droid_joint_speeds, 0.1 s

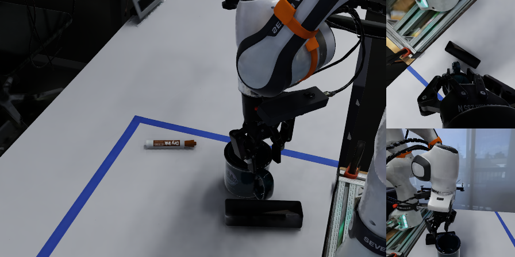R joints -9 -15 -27 -169 -8 145 15, 233 -144 107, -14 12 -98, 68 73 -1, 57. Camera 134 629 828, 24 -73 -64, -95 -31 0

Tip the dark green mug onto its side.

[0.17, 0.27, -0.10, -0.02, 0.21, 0.29, -0.13, 0.36]
